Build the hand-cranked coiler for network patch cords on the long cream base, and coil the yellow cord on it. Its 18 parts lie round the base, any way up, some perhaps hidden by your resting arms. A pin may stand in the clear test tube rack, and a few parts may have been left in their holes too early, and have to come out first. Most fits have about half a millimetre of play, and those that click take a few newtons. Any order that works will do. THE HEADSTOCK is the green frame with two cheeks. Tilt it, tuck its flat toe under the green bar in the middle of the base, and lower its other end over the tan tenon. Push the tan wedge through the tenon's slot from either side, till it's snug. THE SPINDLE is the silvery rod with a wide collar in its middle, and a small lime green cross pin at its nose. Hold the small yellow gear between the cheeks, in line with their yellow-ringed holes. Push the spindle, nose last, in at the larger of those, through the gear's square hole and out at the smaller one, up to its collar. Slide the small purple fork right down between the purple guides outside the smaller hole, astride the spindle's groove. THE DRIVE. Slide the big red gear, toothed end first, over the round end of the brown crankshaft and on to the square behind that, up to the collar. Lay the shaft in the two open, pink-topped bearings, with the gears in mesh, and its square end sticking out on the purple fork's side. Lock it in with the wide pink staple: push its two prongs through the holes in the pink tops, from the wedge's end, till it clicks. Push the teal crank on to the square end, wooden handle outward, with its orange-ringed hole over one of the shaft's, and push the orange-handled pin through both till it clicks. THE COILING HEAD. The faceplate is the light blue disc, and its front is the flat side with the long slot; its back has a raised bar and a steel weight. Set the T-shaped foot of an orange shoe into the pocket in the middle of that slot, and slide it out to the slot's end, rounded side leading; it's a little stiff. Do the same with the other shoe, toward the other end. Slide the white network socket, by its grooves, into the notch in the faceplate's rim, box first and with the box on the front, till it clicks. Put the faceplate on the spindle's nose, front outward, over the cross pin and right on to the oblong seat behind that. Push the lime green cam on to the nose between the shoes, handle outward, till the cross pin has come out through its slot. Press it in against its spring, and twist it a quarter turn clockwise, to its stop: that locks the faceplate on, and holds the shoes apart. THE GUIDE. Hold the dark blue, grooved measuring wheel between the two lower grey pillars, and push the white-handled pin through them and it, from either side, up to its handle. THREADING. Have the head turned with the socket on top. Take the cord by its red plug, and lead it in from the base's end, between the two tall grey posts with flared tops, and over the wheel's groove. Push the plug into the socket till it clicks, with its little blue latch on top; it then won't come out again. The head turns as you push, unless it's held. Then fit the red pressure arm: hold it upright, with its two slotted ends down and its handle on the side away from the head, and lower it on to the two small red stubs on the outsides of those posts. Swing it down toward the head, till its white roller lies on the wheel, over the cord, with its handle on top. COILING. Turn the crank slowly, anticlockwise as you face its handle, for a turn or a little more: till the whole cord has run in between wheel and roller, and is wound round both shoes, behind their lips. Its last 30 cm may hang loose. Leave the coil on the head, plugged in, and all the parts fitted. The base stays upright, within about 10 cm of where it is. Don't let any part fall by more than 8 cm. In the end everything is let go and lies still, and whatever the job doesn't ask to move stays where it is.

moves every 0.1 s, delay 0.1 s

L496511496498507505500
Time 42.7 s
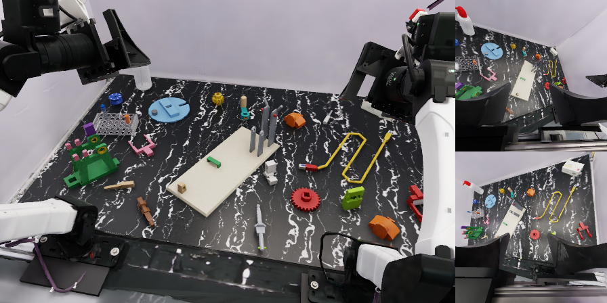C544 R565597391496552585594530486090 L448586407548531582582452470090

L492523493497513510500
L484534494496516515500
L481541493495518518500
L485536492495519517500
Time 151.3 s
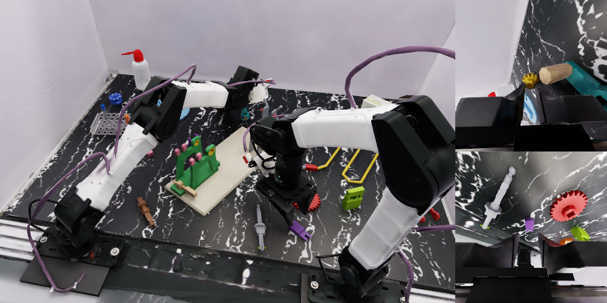C544 R537666371504600504576495565045 L492670499492550586529584454023

L500502499
L499502499
L499502499
L499502499
R513493498499499499500 L498495496496500502490
R526486497497498498500 L496487493494500503490
R531483496497497498500 L496482492494501503490
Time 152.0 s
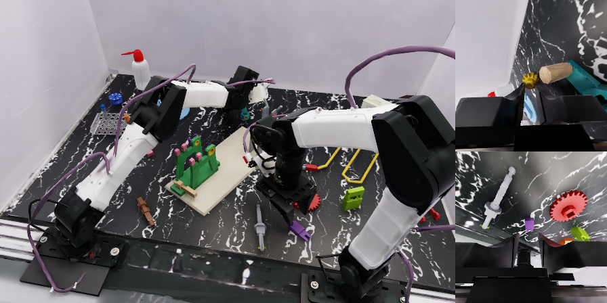C544 R538666372504600503576495565045 L492670498491552585528583452023

R542474491497497498500 L506473482491501498490
R548467488497495499500 L517463474490502493490
R549467484497495500500 L524457468489501489490
R544469481496495500500 L529451465491501486490
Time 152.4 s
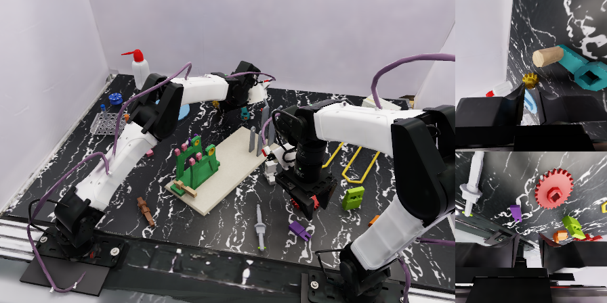C544 R549660372504600503577495564045 L491670492491563577527576441023

R537474477495493500500 L530445465493499484490
R524482480495493500500 L521448479499498486490
R524482477496494500500 L517443483501498484490
R524481475496495501500 L515442483502498483490
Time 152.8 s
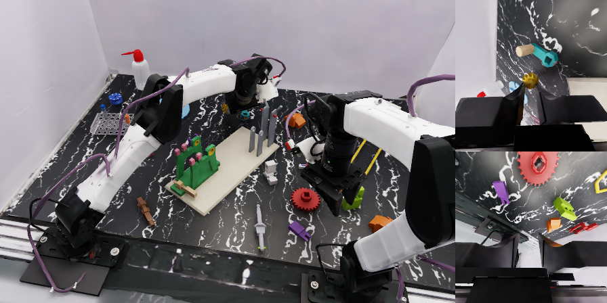C544 R560653369505600502576495564045 L499665479497575566533563430023

R528478472497496501500 L517439480502498480490
R530476467498497501500 L510440477502499479490
R528476462498495501500 L504444474502501478490
R522480463497495501500 L501452479503502479490
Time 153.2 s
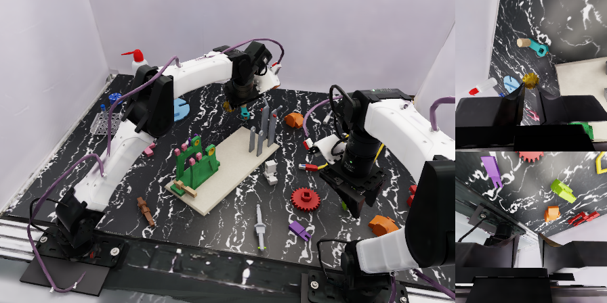C544 R569647363504600503577495564045 L499656470505580560542553426023

R515484468497495501500 L506460482505502480490
R510488474498496501500 L513469482506503482490
R508490477499497502500 L513480477504504485490
R505492482 L515482486506504487490
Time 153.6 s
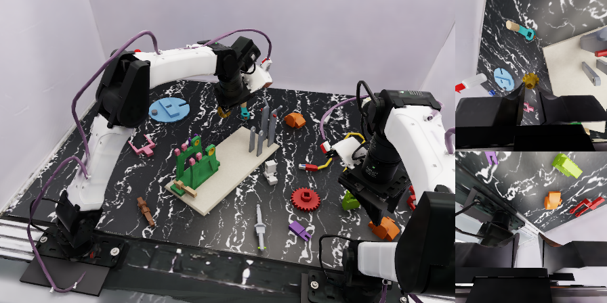C544 R576642355505600504577494564045 L494652455514584552547541421023

R501495488 L522482486505505488490
R498497494499497501500 L527482485505505488490
R497499497500499501500 L527485479504505489490
R497499498 L524484486505504490490
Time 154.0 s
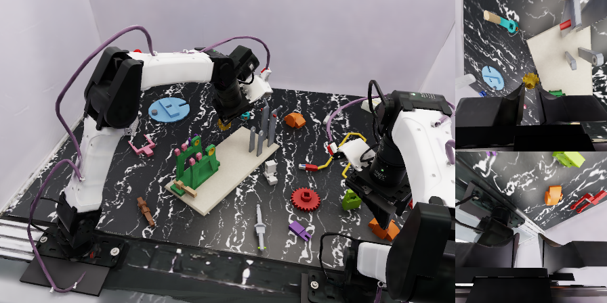C544 R577641353505600504577494564045 L496655445518587545544534417023

R497499497 L526483485505504490490
R498499498 L528484485504504489490
R498499498 L529488478502505490490
R497499498 L529489473501505490490
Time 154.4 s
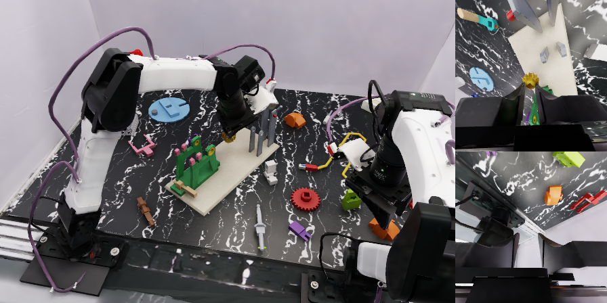C544 R577641353505600504577494564045 L500658435521590539542528414023

R497499498 L530490470500506490490
R498499498 L527491469500505490490
R498499497 L524491469499505491490
R499499498 L523491469499505491490
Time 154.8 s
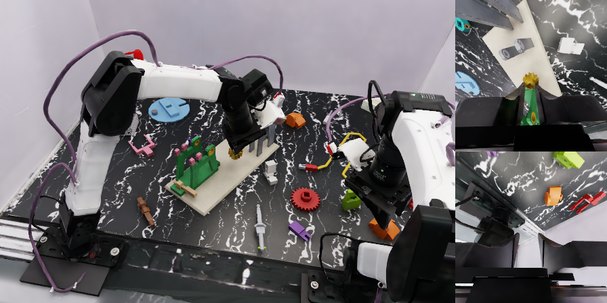C544 R577641353504600505576493564045 L504661422524592531538521410023

L523491468499505491490
L520492468499505492490
L518492471499505493490
L517491477500504493490
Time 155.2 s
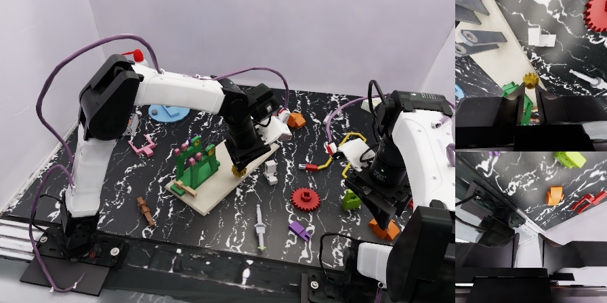C544 R577641353504600505576494564045 L506664407525594522534512407023

L516490483500503493490
L515489490502503492490
L514488493503503492490
L514487496504503492490
